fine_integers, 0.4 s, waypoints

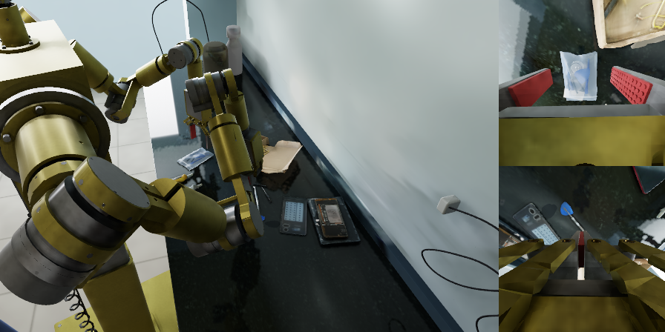R 444 -81 126, 23 11 -97, -41 91 0, 0. L 439 258 63, -1 0 -100, 25 -97 0, 82. Camera 18 -757 794, 42 67 -61, 85 -53 0
44442,-8125,12588,-6012,28270,829,0,43922,25816,6256,31143,3996,-197,8231

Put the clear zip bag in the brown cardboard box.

44435,-8122,12587,-6020,28267,822,48,42542,25818,-34,31135,4115,-197,8300
